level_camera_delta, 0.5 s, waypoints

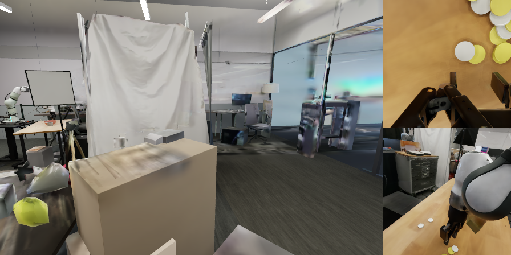R -2611 573 3474, -2 99 12, -6 -12 99, 46. Camera 615, 0 20 98, 100 0 0

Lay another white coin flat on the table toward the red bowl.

R466529490501498499499
